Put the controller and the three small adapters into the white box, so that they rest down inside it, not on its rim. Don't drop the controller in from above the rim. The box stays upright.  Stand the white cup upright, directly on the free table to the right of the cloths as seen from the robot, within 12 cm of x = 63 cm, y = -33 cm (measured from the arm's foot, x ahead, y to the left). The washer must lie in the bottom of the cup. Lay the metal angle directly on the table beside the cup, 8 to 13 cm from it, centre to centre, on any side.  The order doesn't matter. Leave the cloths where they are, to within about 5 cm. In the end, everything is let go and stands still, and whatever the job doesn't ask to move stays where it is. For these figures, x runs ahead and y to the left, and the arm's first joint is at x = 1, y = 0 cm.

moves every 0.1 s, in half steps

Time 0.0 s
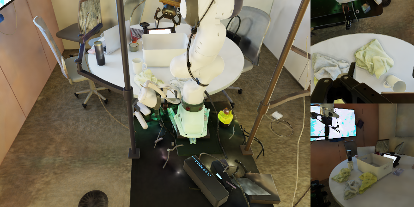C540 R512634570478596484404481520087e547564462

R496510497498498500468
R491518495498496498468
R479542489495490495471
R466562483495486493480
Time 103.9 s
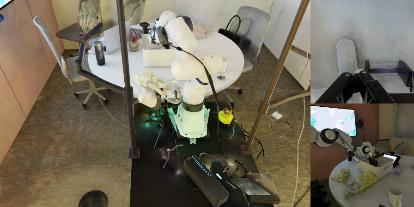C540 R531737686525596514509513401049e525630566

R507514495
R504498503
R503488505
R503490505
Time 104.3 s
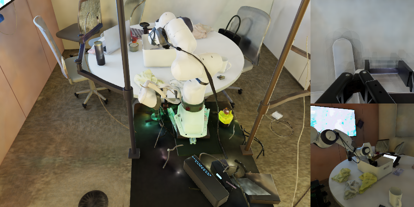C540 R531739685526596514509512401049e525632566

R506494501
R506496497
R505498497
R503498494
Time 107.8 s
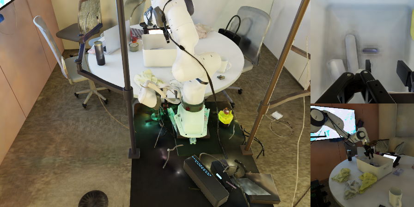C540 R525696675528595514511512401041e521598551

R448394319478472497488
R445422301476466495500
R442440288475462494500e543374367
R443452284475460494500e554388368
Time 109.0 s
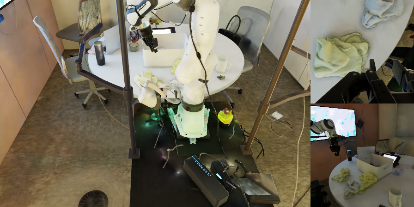C540 R497675585537593497559474423033e540562501

R471442310491448493500
R481442312495444493500
R487442313499440494500
R499442314503434494500
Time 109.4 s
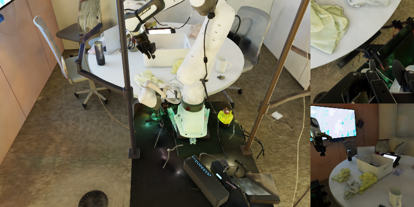C540 R494669555542591503575467443033e554561486

R509440314507430495500
R525440316514426498500e676560383
R535440317518424500500e698586398
R549444321522422503500
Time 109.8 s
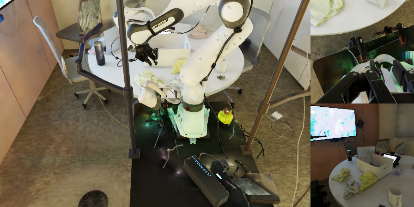C540 R498663526543587524589464472033e576567474

R558448324526420504500
R558462326529424506500
R554474328531426508500
R542496338533438511500
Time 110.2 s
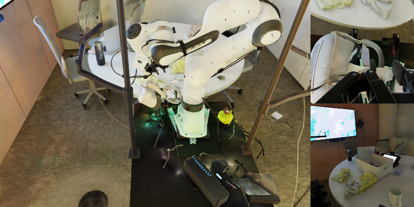C540 R507660500530581551594465502033e602583474

R531512347535450511500
R516536365533468513500
R505554374533484513500
R491582388531500512500
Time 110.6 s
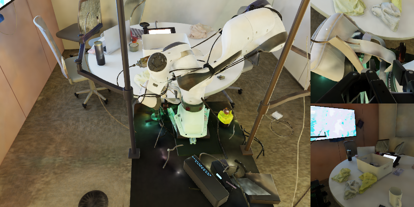C540 R511666485512570570595471512033e609590479

R478608392528510514500
R473638399522512513500
R475660406514512512500
R481670417505506509500
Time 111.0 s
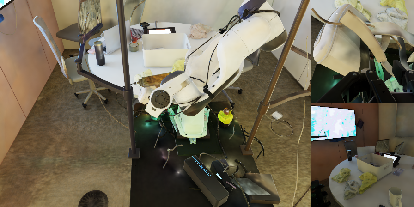C540 R507683480506558582598483505033e598583465

R490670426497502506500e314424398
R499666435489496505500e334446415
R502662444485492504500
R502652454483488504500
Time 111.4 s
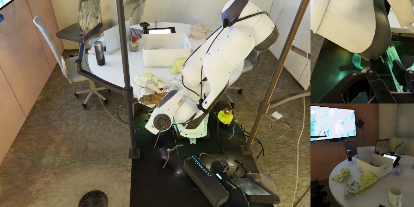C540 R505706480501556583599489507033e580578449

R501642464483486504500
R501620464481486504500
R503604462481488504500
R500580456484490502500
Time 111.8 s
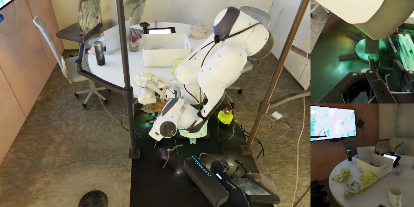C540 R505721483494558581599491514033e573582439

R499564451484492502500
R498548443486496500500
R500536439486498500500
R501530436484500498500
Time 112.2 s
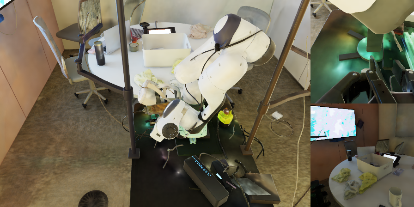C540 R505725485491557582598493516033e573585435

R501528432484500498500
R503528432484500498500
R503528432484500498500
R504524440486500496500
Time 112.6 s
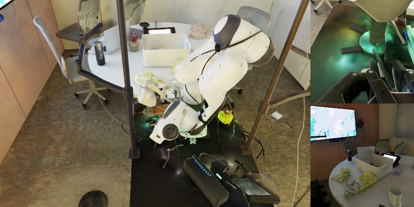C540 R504727481490560579598494517033e573586435

R506516456490500497500
R507508475494500497500
R507502491
R508500501
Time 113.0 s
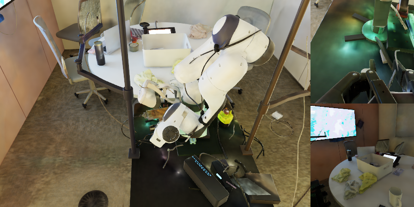C540 R504728476491563577598494517033e572585434

R505498505
R503498506
R503498508
R503498508
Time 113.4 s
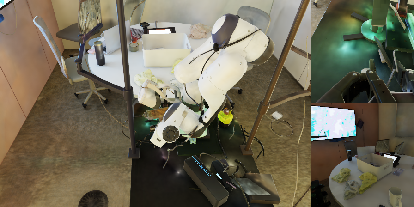C540 R505728476491563577598493517033e571585435

R501498506
hold
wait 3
R501506504502500500500
R505512511504502501500
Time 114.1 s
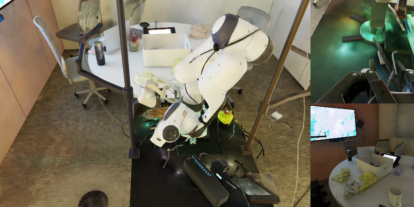C540 R505728477491563577598493517033e571585435

R505520519506502501500
R502526527506504503500
R494528531505502505500
R487528537505502505500
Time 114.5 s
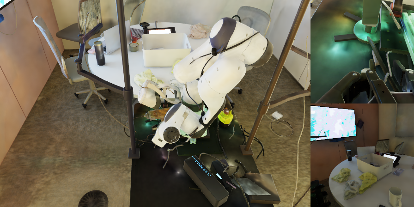C540 R508731480493562578598491515033e570587432

R483524536503500505500
R482522532
R482518526
R485516520
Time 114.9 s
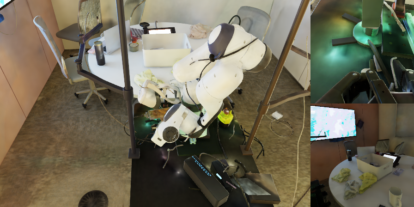C540 R507734484493561579599492514033e568590429

R486512514
R488508511
R489506509
R489504507
